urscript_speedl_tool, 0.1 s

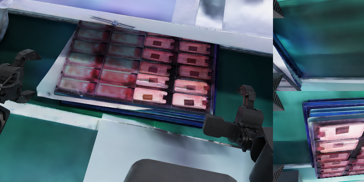R 298 899 547, 4 67 74, 19 -73 65, 108. L -323 907 677, 29 71 65, 23 -71 67, 108. Camera 990, 0 83 56, 100 0 0

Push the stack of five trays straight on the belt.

speedl(in_tool([0.037, -0.016, -0.228, -0.31, 0.13, -0.02]), a=5) # right
rq_move(0) # right
speedl(in_tool([-0.052, -0.027, -0.245, -0.24, -0.10, 0.23]), a=5) # left
rq_move(1) # left
